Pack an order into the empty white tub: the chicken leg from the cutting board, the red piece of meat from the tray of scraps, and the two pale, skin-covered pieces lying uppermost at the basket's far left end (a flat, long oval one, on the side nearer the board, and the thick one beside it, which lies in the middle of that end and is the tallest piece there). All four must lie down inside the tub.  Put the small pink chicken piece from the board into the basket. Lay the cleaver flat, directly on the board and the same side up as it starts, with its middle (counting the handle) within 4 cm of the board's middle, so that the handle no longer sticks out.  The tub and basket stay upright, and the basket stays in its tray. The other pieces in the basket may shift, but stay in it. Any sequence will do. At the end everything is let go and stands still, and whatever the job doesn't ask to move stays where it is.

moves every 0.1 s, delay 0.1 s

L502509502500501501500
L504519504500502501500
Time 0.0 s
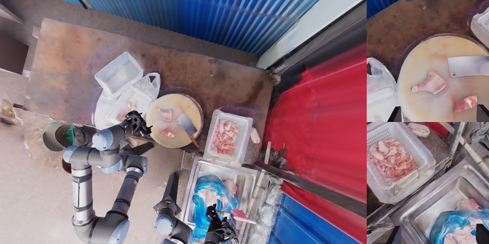C588 R550731139535589529562501422088 L449729263536588530563501422088

L507538507499508505500
L510554510498515508500
L513571513498522513500
L515583515497528516500
L517592516497532519500
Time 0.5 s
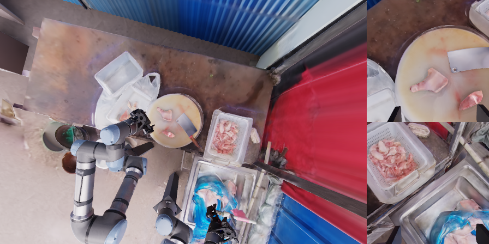C588 R550731139535589529562501422088 L451741266534591526554504416088

L518596516496534520500
L518599516496535520500
L518600517496536520500
L518601517496536521500
L518601517496536521500
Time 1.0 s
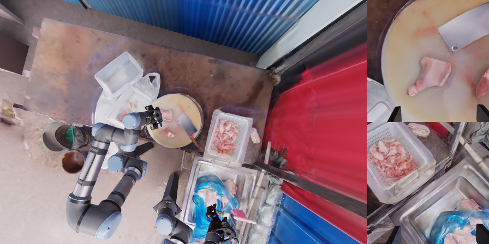C588 R550731139535589529562501422088 L457769271521597513521508402088

L517596516497534520500
L516591515497531518500
L514576512498524514500
L512563510498517510500
L508543507499510506500
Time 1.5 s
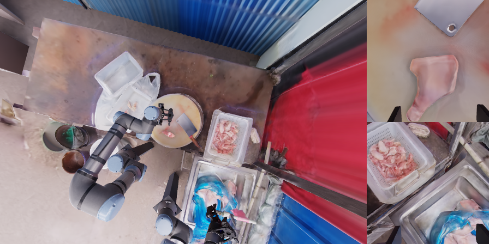C588 R550731139535589529562501422088 L461795276506600506488506401088

L505528504499506503500
L502516502500503502500
L501508501
L500504500
L500502500
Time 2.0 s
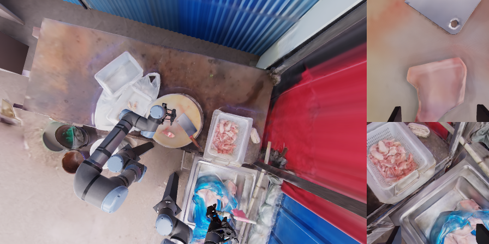C588 R550731139535589529562501422088 L463805278501600505479505402088

hold
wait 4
L499508499
L498517498
L498527498
L498534498
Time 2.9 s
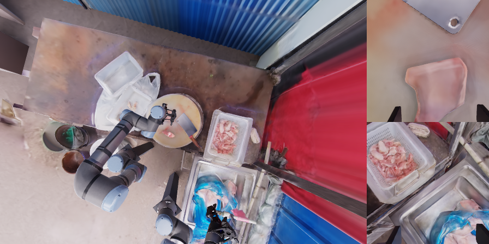C588 R550731139535589529562501422088 L463807277501600505479505402088

L498532499
L499527500499500500500
L499518500
L500511500
L500506500
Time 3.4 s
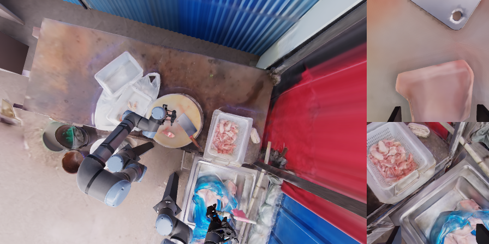C588 R550731139535589529562501422088 L463816277500600504479504402088

L500503500
hold
hold
hold
hold
L500499501500500499460
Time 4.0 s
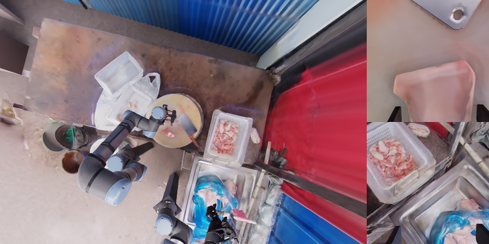C588 R550731139535589529562501422088 L463817277500600504479504402088

L500499500500500499460
L500499500500500500460
hold
L500499500501500500460
L500499500500500500460
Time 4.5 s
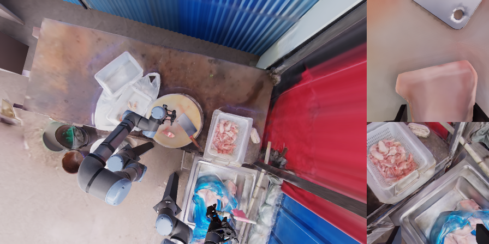C588 R550731139535589529562501422088 L463817277501600504479504402076

L500499500500500500460
L500488500500500500460
L499476501
L493456508
L486439515
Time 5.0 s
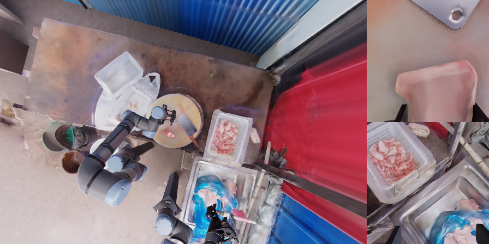C588 R550731139535589529562501422088 L463816277501600503479504402075

L469435532
L455436546
L441449560
L431462570499500500490
L424475576
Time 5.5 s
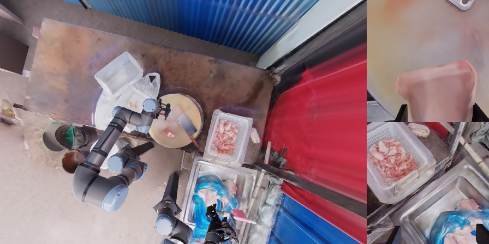C588 R550731139535589529562501422088 L453798287501600503479504402075

L420485579
L418493581499499500490
L417497581
L416499582
L416500582499499500490
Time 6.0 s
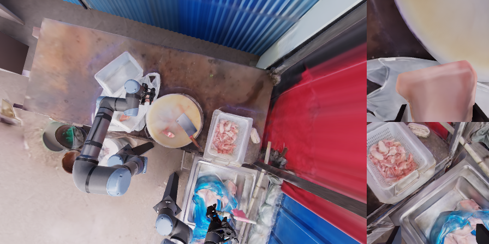C588 R550731139535589529562501422088 L429793311501600503479503402075

L416501582
L416501583498499500490
L417504582
L417508582
L421523578
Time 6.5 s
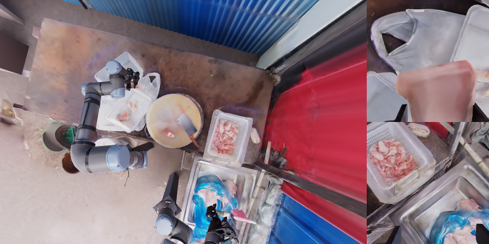C588 R550731139535589529562501422088 L407792333501600502480502402075

L426538573499499500490
L440562559
L452581548
L468595532
L480604519
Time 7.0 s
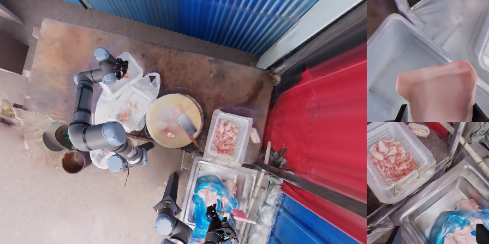C588 R550731139535589529562501422088 L385806356501600501481501402075

L489598510
L495590503
L497569501
L499552500
L499533500
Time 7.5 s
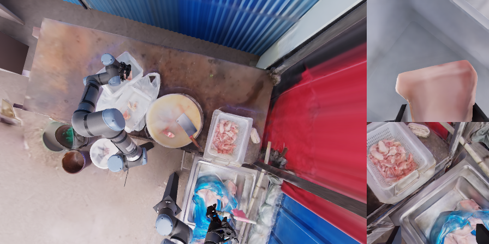C588 R550731139535589529562501422088 L381831360501600501481501402075

L499520499
L500512499
L500507499
L500504500
L500503500
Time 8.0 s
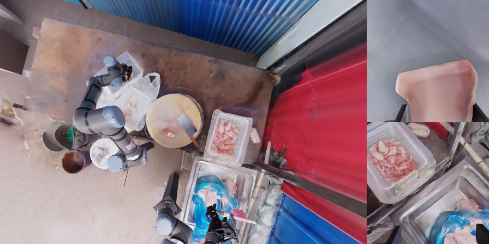C588 R550731139535589529562501422088 L381838360501600501481501402075

L500502500
hold
hold
hold
hold
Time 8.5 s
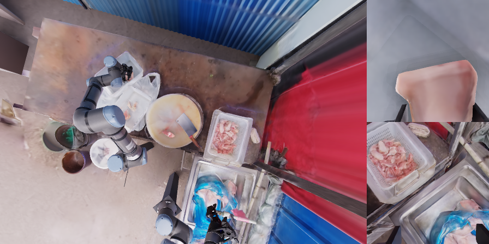C588 R550731139535589529562501422088 L381839360501600500481500402075

hold
L499499500500500500514
L499499500500500500513
L500499500500500500513
L500499500500500500513
L500499500500500500513
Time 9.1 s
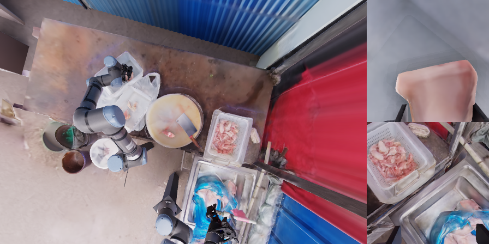C588 R550731139535589529562501422088 L381839360501600500481500402081

hold
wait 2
L500489500
L500478500
L500457500
L500439500
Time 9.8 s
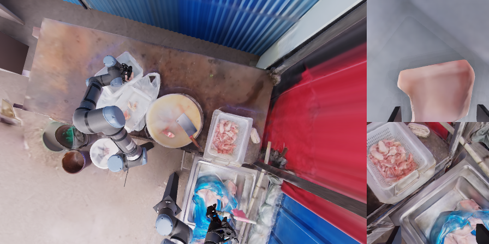C588 R550731139535589529562501422088 L381837360501600500481500402088

L500421497
L500408494500498501500
L500408479500491501500
L500411465500483500500
L500429442500475500500
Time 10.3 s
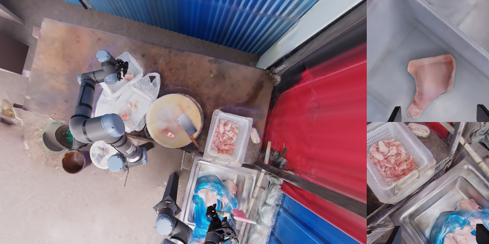C588 R550731139535589529562501422088 L381817359500600500482500402088

L500446423500470500500
L500466408499466500500
L500481399499464500500
L500491394499463500500
L500497391500463500500
